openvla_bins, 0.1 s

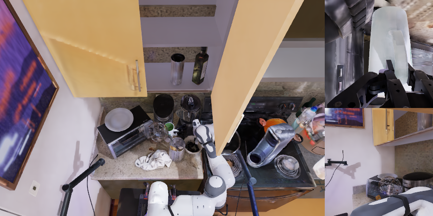R 104 187 1616, -85 9 52, -28 76 -59, 14. Camera 1528, 0 -61 -79

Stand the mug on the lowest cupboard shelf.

133 127 124 128 130 131 1
